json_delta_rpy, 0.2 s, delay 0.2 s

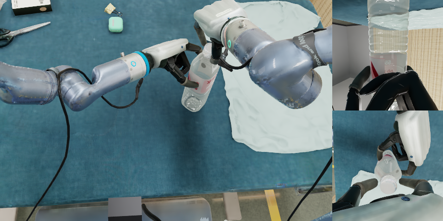R 429 -180 221, 0 1 -100, 97 23 0, 39, tips -3 95 121, -14 131 144, -27 84 109, -35 82 78, -49 87 64. L 434 -175 127, -41 -90 -13, 91 -41 0, 58, tips 26 82 128, 44 132 145, 49 71 97, 49 79 70, 61 81 55. Camera -3 2 722, 49 -13 -86, -8 -99 11

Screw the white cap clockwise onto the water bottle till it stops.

{"right": {"position": {"x": -0.9, "y": -1.6, "z": -0.4}, "rotation": {"roll": 0.0, "pitch": -0.3, "yaw": 0.8}, "grip": 0.33, "index": {"index_x": 0.0, "index_y": -0.9, "index_z": -0.2}}, "left": {"grip": 0.13}}
